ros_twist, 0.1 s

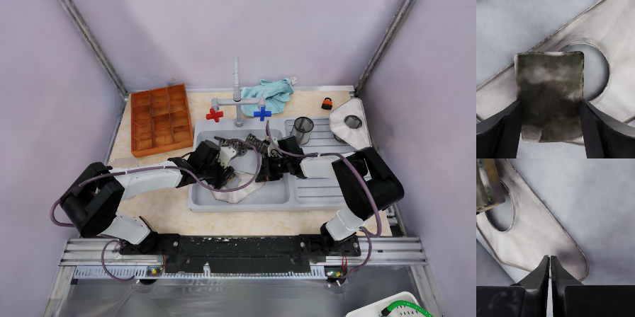R 243 -76 29, 21 70 -69, 35 -71 -61, 4. L 245 71 45, 40 -45 -80, -74 -67 0, 56. Camera -128 -28 855, 49 3 -87, 1 -100 -3

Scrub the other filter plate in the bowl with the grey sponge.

right_twist: {linear: {x: 0.000, y: 0.000, z: 0.000}, angular: {x: 0.00, y: 0.00, z: 0.00}}
right_gripper: {position: 0.006}
left_twist: {linear: {x: -0.076, y: -0.093, z: -0.003}, angular: {x: 0.01, y: -0.03, z: -0.02}}
left_gripper: {position: 0.046}
